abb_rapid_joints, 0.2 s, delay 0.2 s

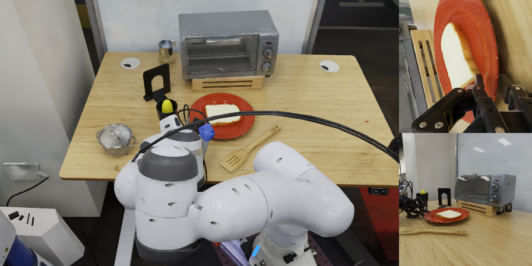R joints 100 65 -66 -147 -9 166 23, 483 8 27, 43 -76 -50, -25 43 -87, 27. Camera -303 399 969, 61 -29 -73, -42 -91 0
MoveAbsJ [99.9,65.2,-66.0,-147.0,-8.6,165.8,22.9], vmax, fine, tool0;
g_MoveTo 26.6;

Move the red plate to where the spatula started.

MoveAbsJ [100.0,65.2,-66.0,-147.2,-8.6,165.9,22.9], vmax, fine, tool0;
g_MoveTo 0.4;
